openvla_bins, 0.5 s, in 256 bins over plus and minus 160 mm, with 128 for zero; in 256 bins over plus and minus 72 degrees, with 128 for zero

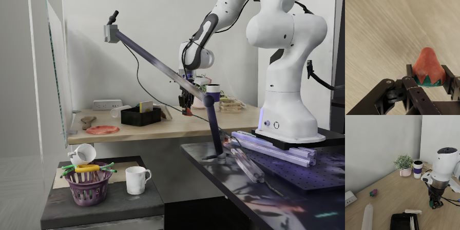R 71 -15 1522, -1 98 19, -48 16 -86, 41. Camera 306, 0 -98 -18

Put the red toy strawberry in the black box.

75 84 119 128 131 129 5
